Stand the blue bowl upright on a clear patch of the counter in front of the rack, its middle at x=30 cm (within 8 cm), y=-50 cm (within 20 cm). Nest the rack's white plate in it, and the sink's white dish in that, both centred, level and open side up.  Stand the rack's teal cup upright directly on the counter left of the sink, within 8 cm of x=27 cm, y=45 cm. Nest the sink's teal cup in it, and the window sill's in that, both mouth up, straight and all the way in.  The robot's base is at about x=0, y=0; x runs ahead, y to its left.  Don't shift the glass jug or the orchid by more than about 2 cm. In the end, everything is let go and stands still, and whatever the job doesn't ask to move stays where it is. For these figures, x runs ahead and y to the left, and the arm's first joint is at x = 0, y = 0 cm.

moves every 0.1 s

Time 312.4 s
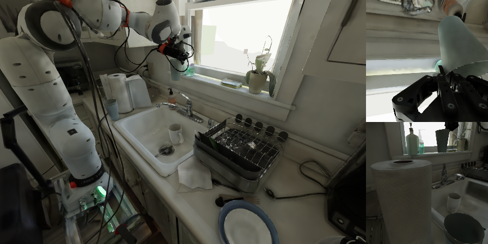C533 R496544499519580556418482554006e407495371

R416523481501488495494
R417522482502488495494
R418522482502488495494
R419521483502488495494
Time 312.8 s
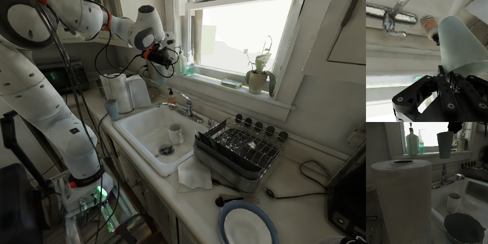C533 R472551496512581558412482544006e398493360

R420521483502488495494
R421520483502488495494
R422520483503488494494
R423519484503488494494
